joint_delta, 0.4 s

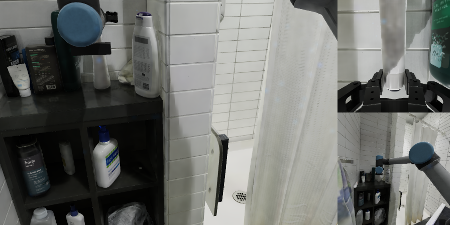R joints -156 -49 56 -4 -230 2, 788 317 502, 96 -28 -4, 28 96 1, 29. Camera -4 467 585, 81 -39 -44, -43 -90 0

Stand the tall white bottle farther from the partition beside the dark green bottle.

R498504499502500499471
